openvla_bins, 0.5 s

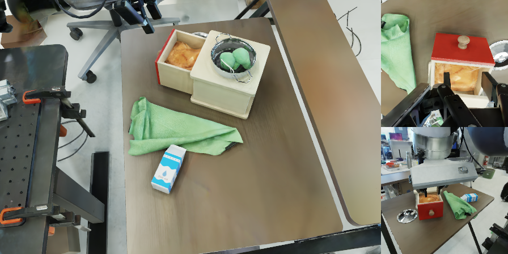R -85 -234 637, 36 56 75, 27 -83 50, 46. Camera 624, 0 -46 -89

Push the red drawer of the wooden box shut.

137 153 169 130 137 132 131
